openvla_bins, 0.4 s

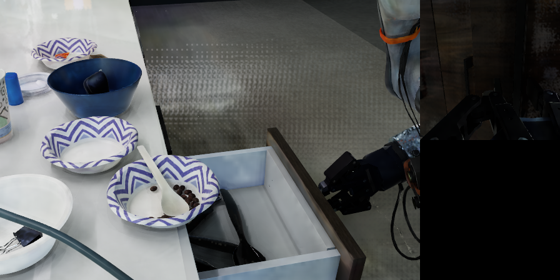R 197 115 800, -88 47 5, -41 -72 -55, 36. Camera 399, 0 -85 -53

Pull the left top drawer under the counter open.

156 107 122 128 127 128 208
